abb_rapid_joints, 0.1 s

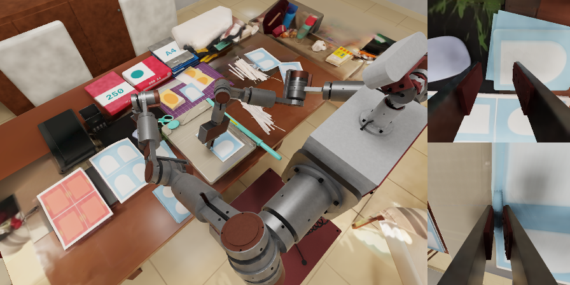R joints 157 -111 -136 -39 46 90 46, 468 109 63, -1 26 -97, 1 -97 -26, 8. L joints -145 -90 135 -43 -35 88 57, 674 310 61, 0 -1 -100, -100 -7 0, 32. Camera 5 505 1043, 40 -36 -84, -67 -74 1
T_ROB_R: MoveAbsJ [157.5,-111.2,-136.3,-39.2,46.4,90.4,46.3], vmax, fine, tool0;
T_ROB_R: g_MoveTo 8.5;
T_ROB_L: MoveAbsJ [-144.5,-90.1,134.7,-42.8,-35.0,88.0,57.1], vmax, fine, tool0;
T_ROB_L: g_MoveTo 32.4;

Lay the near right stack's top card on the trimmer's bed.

T_ROB_R: MoveAbsJ [157.9,-111.5,-137.8,-37.9,47.9,88.9,46.7], vmax, fine, tool0;
T_ROB_R: g_MoveTo 0.0;
T_ROB_L: g_MoveTo 32.9;
